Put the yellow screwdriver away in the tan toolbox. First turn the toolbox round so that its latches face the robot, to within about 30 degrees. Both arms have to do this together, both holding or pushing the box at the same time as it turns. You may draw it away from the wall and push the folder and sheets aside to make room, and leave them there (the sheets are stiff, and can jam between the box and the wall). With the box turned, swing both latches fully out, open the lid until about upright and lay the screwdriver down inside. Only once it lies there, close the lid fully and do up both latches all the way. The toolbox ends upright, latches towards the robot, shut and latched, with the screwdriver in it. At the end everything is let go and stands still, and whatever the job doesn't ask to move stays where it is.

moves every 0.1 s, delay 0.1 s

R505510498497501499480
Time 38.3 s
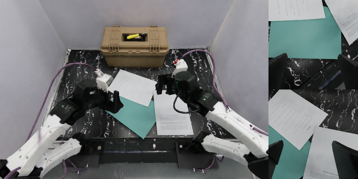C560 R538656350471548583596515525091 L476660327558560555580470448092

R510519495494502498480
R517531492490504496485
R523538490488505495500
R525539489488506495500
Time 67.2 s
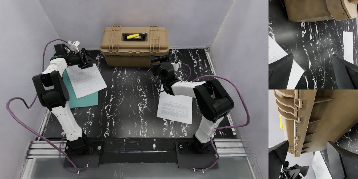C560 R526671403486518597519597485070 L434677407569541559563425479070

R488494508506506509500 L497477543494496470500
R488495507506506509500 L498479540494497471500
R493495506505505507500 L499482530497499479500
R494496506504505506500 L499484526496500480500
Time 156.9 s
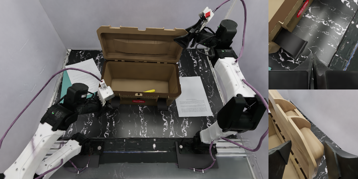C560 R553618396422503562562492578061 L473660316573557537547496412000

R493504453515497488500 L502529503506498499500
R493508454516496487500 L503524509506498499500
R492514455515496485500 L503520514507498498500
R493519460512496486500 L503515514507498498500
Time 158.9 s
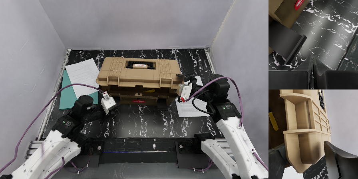C560 R548649347421527556515420559061 L474677317574554541548501412000

R507524490508500490500
R510516490506502494500
R511509489505504498500
R512507488504505499500
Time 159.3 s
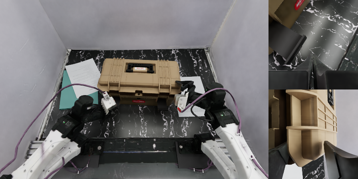C560 R550656343424531557506416554061 L474677317574554541548501412000

R512506487502506500500
R511505487501507500500
R511503483501510501500
R510503478500512501500
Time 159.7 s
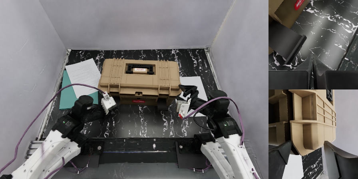C560 R553656338428529563508413549061 L474677317574554541548501412000

R507511475495513503500
R507522477489514503500
R506533483480515506500
R505540486474517509500
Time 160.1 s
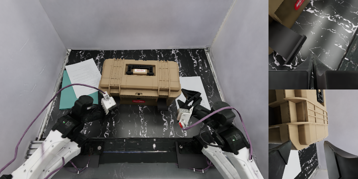C560 R552652329430524568512411544061 L474677317574554541548501412000

R504542488471518511500
R502541487470518513500
R501540487470519514500
R500540487470519514500
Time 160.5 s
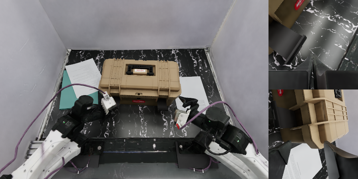C560 R550659323433533566523424561061 L474677317574554541548501412000

R498540487470518514500
R496541487470518514500
R492539489470517513460
R488536490471516513460
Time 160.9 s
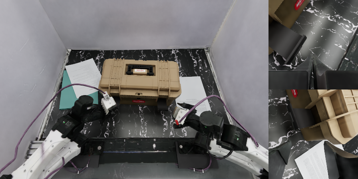C560 R548666318435540565540445574055 L474677317574554541548501412000

R482531493471515513460
R480527496473514513478
R482520498479510512483
R480514498482508513500
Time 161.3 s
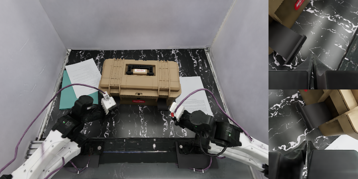C560 R545674315440551562553468578002 L474677317574554541548501412000

R481510498485506513500
R481510498486506512500
R482511499487505510500
R484509499489504509500
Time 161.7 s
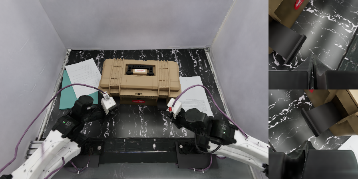C560 R541675315439553559560482578000 L474677317574554541548501412000

R485509499489504509500
R486509499489504509500
R486509500489504509500
R489508500492503507500
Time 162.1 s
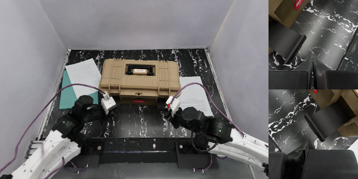C560 R538676315438555557563491577000 L474677317574554541548501412000

R491507499494502505500
R493506499496501504500
R495506499496500503500
R495507499497500503500
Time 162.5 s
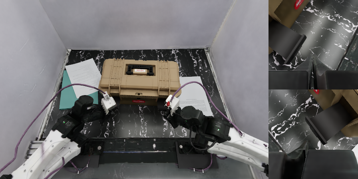C560 R536677315438555556565496576000 L474677317574554541548501412000

R495507499497500503500
R496507500497501502500
R498505500
R499502501
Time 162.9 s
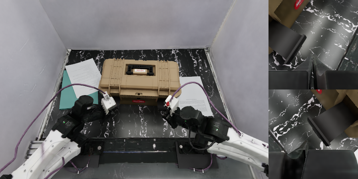C560 R535678314437555554565499576000 L474677317574554541548501412000

hold
hold
hold
hold
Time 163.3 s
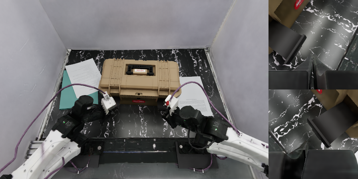C560 R535678315437555554565500576000 L474677317574554541548501412000

R500500505 L499500505
R500500509501502500500 L499500510500499500500
R499496517501504500500 L499497518501497500500
R498493522501505499500 L500491525502496500500
R498486524501506499500 L503479528505495498500
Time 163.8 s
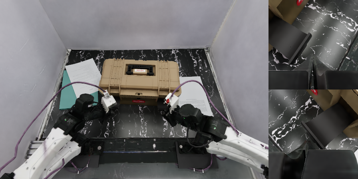C560 R535679317439555556568501573000 L473679319572557540550497414000

R497475525503506500500 L504468531507494497500
R499464530506509501500 L506462531508493497500
R501462531506510501500 L504460533509491497500
R502468530506509500500 L502465536508489498500
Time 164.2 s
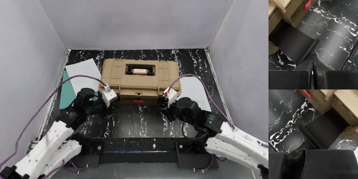C560 R534676323442558557572503569000 L474675324570558541553496415000

R503474528505508500500 L500471534507489498500
R504479525505507499500 L499475533507489499500
R503482519505505499500 L498480528508490499500
R501482516505504500500 L498481526508491499500
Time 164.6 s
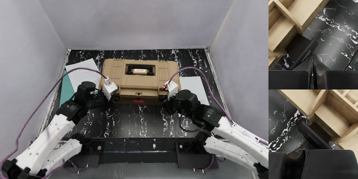C560 R535672330447558562578503563000 L475670330568558545558496418000

R501482515506503500500 L498483525508492499500
R501482517506504501500 L499482525508492498500
R501482518506504501500 L499482526508492498500
R501482516506503500500 L499482522508493498500
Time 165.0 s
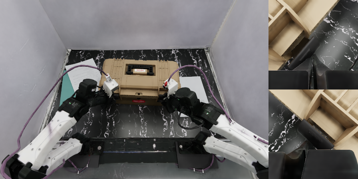C560 R535672332449559563579503562000 L475671333566559547560496420000

R500481515506503500500 L499482522508493498500
R500481516506502501500 L498481523508493498500
R500481515506502501500 L498481523508493498500
R500481513506502501500 L498481521508493498500
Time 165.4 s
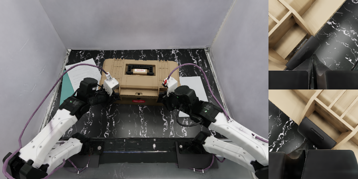C560 R536672334451559564580503560000 L475670335565559547561496421000

R499482509506501501500 L498482518509494498500
R499483508506500501500 L498482517509495499500
R499482508506501501500 L499482516509495499500
R499482508506501501500 L499482516509495499500
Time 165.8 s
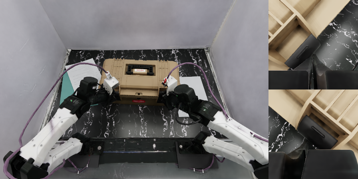C560 R536672335451560564580502559000 L475670336565559548562496422000

R499483507506501501500 L499483515508496498500
R500484507506501501500 L500486511506497498500
R500487507505501501500 L501491506504499498500
R500489507505501501500 L501492505504499499500
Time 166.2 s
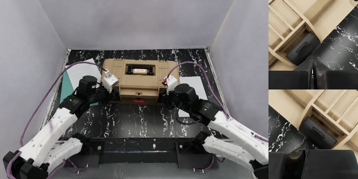C560 R536671335451559564580502560000 L474668338563557553565499424000

R499489507505502501500 L501492505504500499500
R499490507504502502500 L501492505504500499500
R499491506504502502500 L501493504503500499500
R499493505503502502500 L501494504503500499500
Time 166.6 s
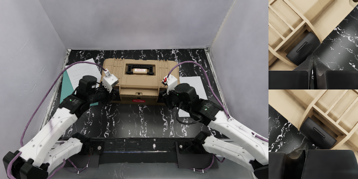C560 R535669335451558565580500560000 L474667339563556553565499424000

R500495505503502501500 L501496503
R500496504 L501498502
R500497503
R499498501 L499504498
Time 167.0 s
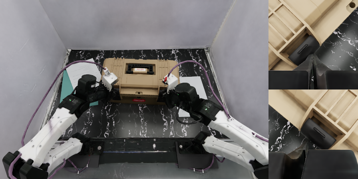C560 R536668336451557566580500559000 L475665340564553556565500424000

L498507496
L498508496497500502500
L498509495497500502500
L498508495497500502500
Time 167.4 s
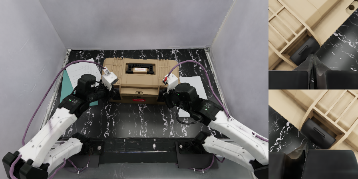C560 R536668337452556567581499559000 L475664341564552556566501425000

R499493493500498501500 L498501488497501502500
R499486487500497501500 L497494480497502502500
R508475477499496501540 L487482470497503502540
R518475465496494499540 L477475459495504502540
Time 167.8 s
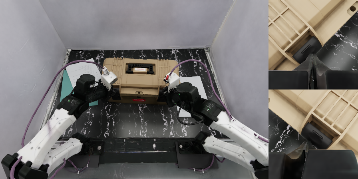C560 R535662338451550571582498557003 L474661341563550559567504426003

R532489455490493494540 L466477454492505502540
R542503451485493490540 L459484451489506503540
R535522457482492487540 L471502456486508503540
R525534464481492486536 L489514460484510502536
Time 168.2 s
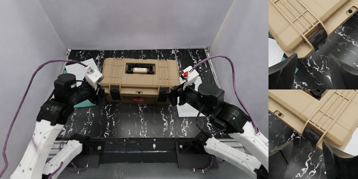C560 R543641333448536578583499556066 L461645335559545567571511431066

R512546468479490486515 L504522464483513500514
R508545470479490487508 L507520469484511499508
R508538472481491489500 L504514474487509498500
R508532473483491491500 L503511477488507498500
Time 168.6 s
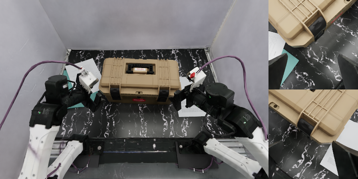C560 R548642330450541577583497556091 L458645330560549563568510428091

R505532474484491492500 L505512479488507498500
R503534475484492492500 L508512480488507497500
R500535476483491493500 L509513481488507497500
R499535477483491493500 L509514482488506497500
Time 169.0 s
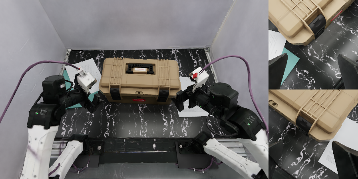C560 R550641329451541576583497556091 L457645329560550562568510427091

R499534478484492493500 L508514483489506497500
R499534478484492493500 L508513483489506497500
R500533480485493493500 L507512485490505497500
R500530482486494494500 L505510487491504498500
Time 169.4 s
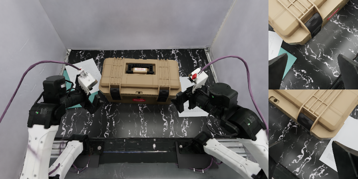C560 R550642327449544574582497558091 L458646327563551559565506425091

R501526485488495494500 L503507491494502499500
R502522489491497495500 L501505494496501499500
R503517493493499496500 L500502497
R503512496496500497500
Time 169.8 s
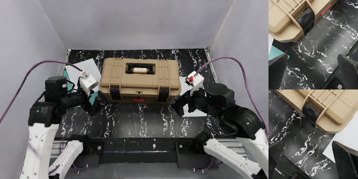C560 R549647324447552567578500562091 L459648325565554554563500423091

R502506498
R501502500
hold
R500498502
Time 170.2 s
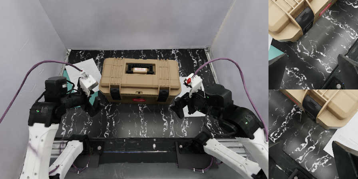C560 R550650322448555565578500562091 L459648324565554553563499423091

R500498502
R500498502
R500498502
R500498502
R500498502
R500498502
R500498501
R499498501
R499498501
R500498501
R500498501
hold
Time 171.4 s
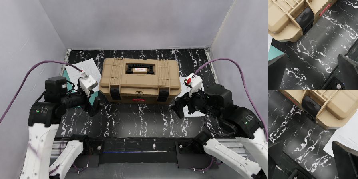C560 R550650323448555566579500562091 L459648324565554553563500423091

hold
hold
hold
hold
